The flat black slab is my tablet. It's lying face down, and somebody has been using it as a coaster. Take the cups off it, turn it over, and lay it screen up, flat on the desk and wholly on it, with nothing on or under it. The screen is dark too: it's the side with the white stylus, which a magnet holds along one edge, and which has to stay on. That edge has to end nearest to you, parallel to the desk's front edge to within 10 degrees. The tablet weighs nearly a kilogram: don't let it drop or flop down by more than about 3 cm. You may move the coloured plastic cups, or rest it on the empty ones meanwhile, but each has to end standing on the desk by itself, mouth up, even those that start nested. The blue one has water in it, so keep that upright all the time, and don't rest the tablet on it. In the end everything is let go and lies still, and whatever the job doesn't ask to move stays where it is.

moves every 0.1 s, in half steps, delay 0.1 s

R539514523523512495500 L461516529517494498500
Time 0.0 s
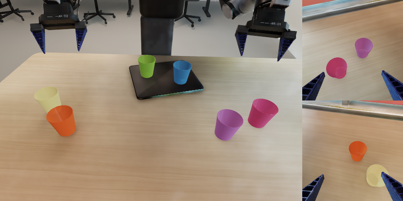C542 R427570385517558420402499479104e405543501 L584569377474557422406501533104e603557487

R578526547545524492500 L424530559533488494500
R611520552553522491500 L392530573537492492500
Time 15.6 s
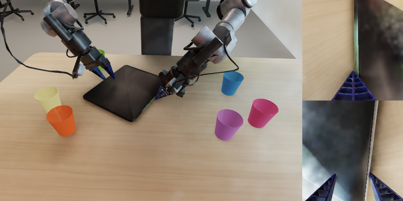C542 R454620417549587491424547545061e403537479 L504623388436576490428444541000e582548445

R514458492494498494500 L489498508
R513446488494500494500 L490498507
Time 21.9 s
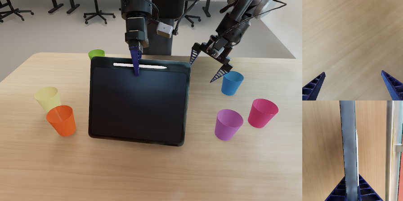C542 R490579361511578439492440421016e430504433 L548603403457590488423471556102e619531458

R502554482469492502490e497576517
R504556493469496502490e505586520
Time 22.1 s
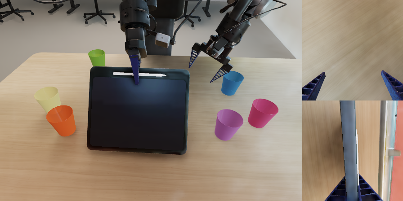C542 R490584358514571431496430428016e429510434 L548603403457590488423471556102e619531458

R501556504470500501490
R498550510469502502490
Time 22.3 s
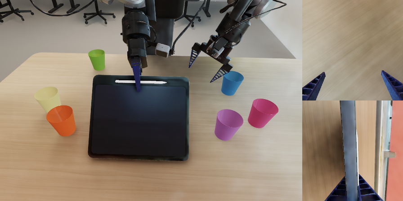C542 R490590358515563423497423436016e429519436 L548603403457590488423471556102e619531458

R498550518469502502490
R499550525470500504490
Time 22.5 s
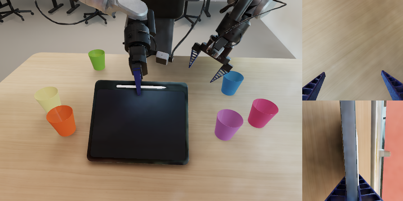C542 R491596359514553416497416446016e431527439 L548603403457590488423471556102e619531458

R497544523474500502490
R495538518477502502490
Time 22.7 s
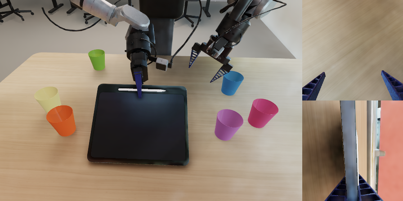C542 R491600362514544411498410456016e433535443 L548603403457590488423471556102e619531458

R496526510489502503514
R496516501499502501506
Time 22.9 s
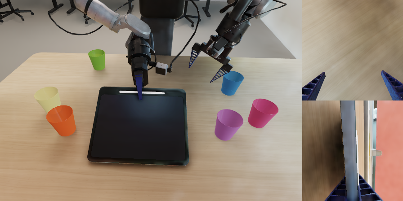C542 R491604363514538408498408462017e435539446 L548603403457590488423471556102e619531458

R497514500499502501519
R498518504497500500514
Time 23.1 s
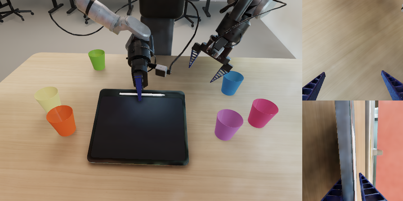C542 R491606363513538408498408462028e436541446 L548603403457590488423471556102e619531458

R497524506499500499526
R498528504500500500518
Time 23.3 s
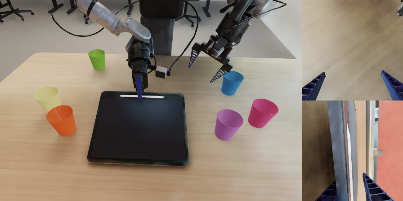C542 R491608364513537408498407462043e437542447 L548603403457590488423471556102e619531458

R500522500499500501524
R499518499499502501517
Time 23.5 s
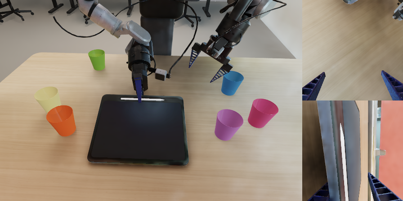C542 R491611364514538408498408462060e438543448 L548603403457590488423471556102e619531458

R498512504508502500516
R500508511518500499508
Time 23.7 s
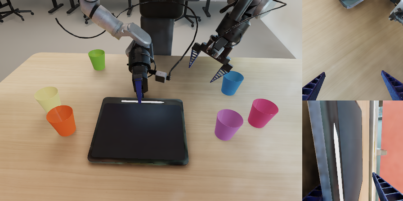C542 R490613365513539409498408460074e439544448 L548603403457590488423471556102e619531458

R502500517520500498500
R504500524517500498500
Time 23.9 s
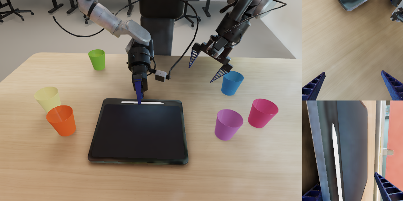C542 R490614366513546412498412453079e437542447 L548603403457590488423471556102e619531458

R505500528516500499500e480492502
R504500530517500500500e480494502
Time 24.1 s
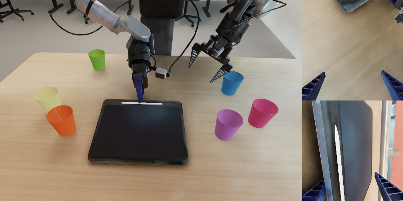C542 R491615369513552415498415448080e435540446 L548603403457590488423471556102e619531458

R501498535514500497500
R502496540510500499500
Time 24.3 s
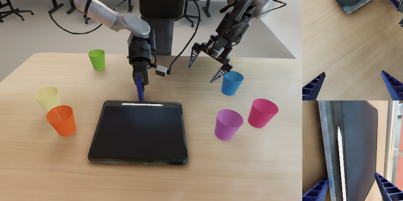C542 R491615373513557419498418442080e433540447 L548603403457590488423471556102e619531458

R502474542506500500510
R502456545504500499510
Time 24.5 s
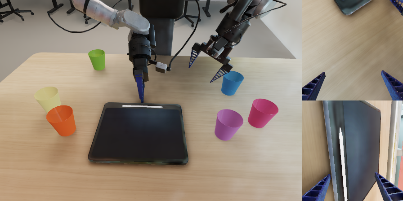C542 R491614377514560421497420440082e431539447 L548603403457590488423471556102e619531458

R501428535501500499519
R502410528500500500515
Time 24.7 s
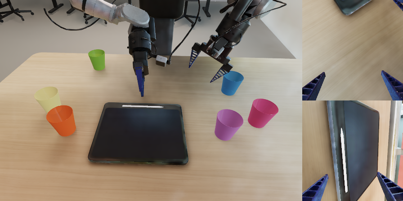C542 R491608382513561422497421438092e428537447 L548603403457590488423471556102e619531458

R505420517499500499508
R505442514
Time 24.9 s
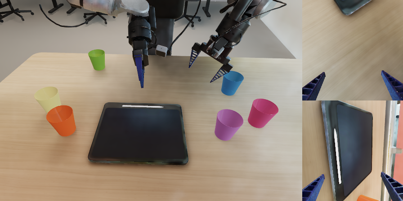C542 R491599384513561422497421438102e426533446 L548603403457590488423471556102e619531458

R498472507
R499492501e497504506
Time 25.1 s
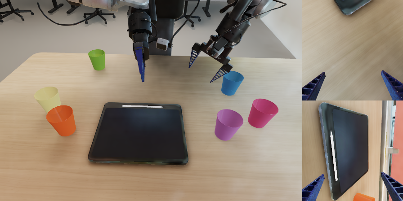C542 R492595386514561422497421438103e425532445 L548603403457590488423471556102e619531458

Re498508507
hold
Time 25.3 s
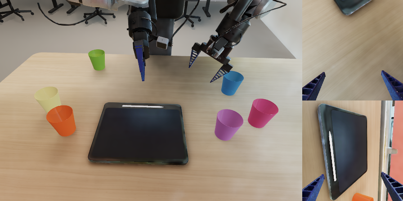C542 R492594385514560422497421439103e425532445 L548603403457590488423471556102e619531458

hold
hold
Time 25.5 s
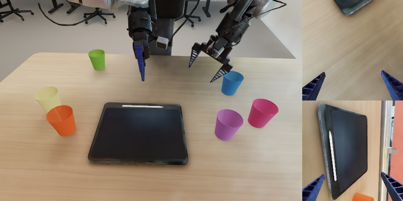C542 R492594386514560422497421439103e424532446 L548603403457590488423471556102e619531458

hold
hold
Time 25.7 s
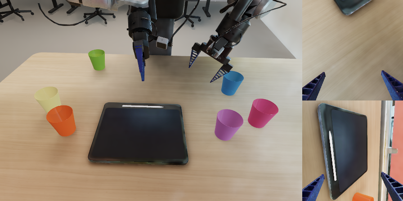C542 R492594386514560422497421439103e424532446 L548603403457590488423471556102e619531458

hold
hold
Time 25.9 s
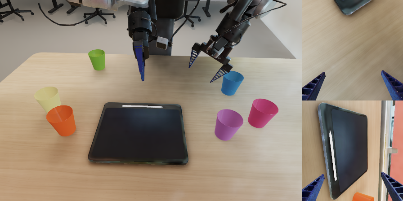C542 R492594386514561422497421439103e424532446 L548603403457590488423471556102e619531458

hold
hold
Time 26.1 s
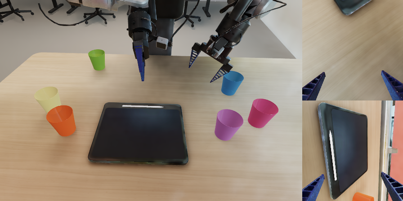C542 R491594386514561422497421439103e424532446 L548603403457590488423471556102e619531458

hold
hold
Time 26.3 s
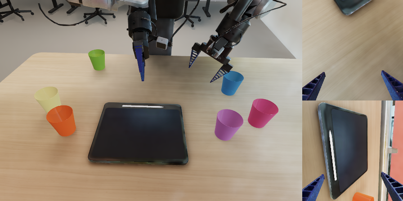C542 R491594386514561422497421439103e424532446 L548603403457590488423471556102e619531458

hold
hold
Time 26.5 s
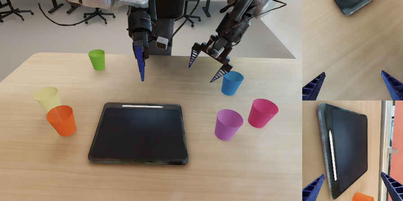C542 R491594386514561422497421439103e424532446 L548603403457590488423471556102e619531458

done
